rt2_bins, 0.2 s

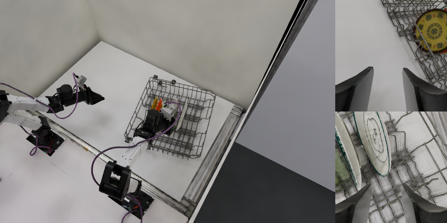R 371 -307 173, 86 -23 -46, -18 -97 15, 41. L 316 137 159, 89 -40 -22, -25 -83 50, 41. Camera -151 -598 1257, 45 28 -85, 53 -85 0

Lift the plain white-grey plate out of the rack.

0 130 128 129 126 132 129 135 129 124 129 121 133 127 135
